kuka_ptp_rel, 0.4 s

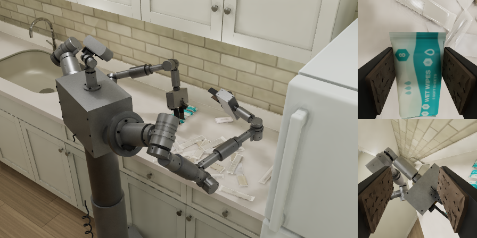R joints 138 -105 -63 -59 85 88 -21, 553 -25 291, 0 100 1, 50 1 -87, 42. L joints 39 94 -66 -82 -58 97 7, 458 117 93, -14 -36 -92, -88 -38 28, 41. Camera -553 -1268 1275, 48 67 -56, 81 -59 0

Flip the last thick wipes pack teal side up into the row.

R: GRIP(41.7)
L: PTP_REL {A1 0.39, A2 -3.33, A3 11.87, A4 -6.24, A5 9.78, A6 6.77, A7 -2.16}
L: GRIP(36.7)
